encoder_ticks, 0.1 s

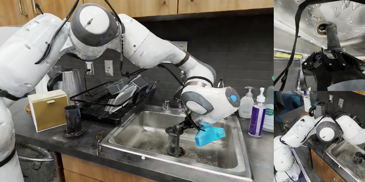R joints -12 47 -32 -92 73 102 -136, 619 -260 -3, 38 62 -69, -86 52 0, 40. Camera -115 -497 422, 81 51 -29, 53 -85 -2
1911,2583,1684,999,2875,3212,505,40

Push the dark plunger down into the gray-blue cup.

1911,2583,1684,999,2875,3212,505,0
